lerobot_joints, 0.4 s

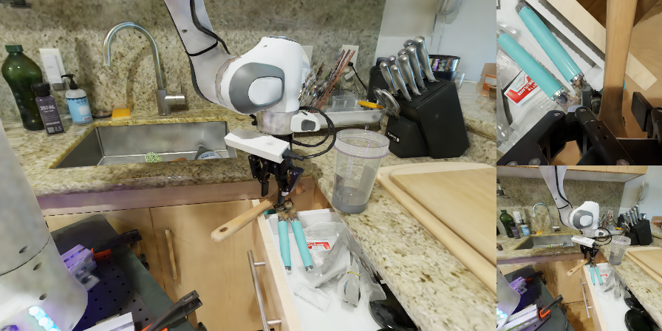R joints -6 14 -2 -140 1 154 -16, 478 -73 -16, 0 0 -100, -9 100 0, 46. Camera 38 -435 359, 62 63 -46, 72 -70 1
{"j1.pos": -5.9, "j2.pos": 13.8, "j3.pos": -2.4, "j4.pos": -140.4, "j5.pos": 0.9, "j6.pos": 154.2, "j7.pos": -15.6, "grip.pos": 52}

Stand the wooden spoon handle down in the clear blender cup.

{"j1.pos": -6.5, "j2.pos": 14.9, "j3.pos": -1.9, "j4.pos": -141.1, "j5.pos": 2.3, "j6.pos": 156.0, "j7.pos": -16.2, "grip.pos": 52}
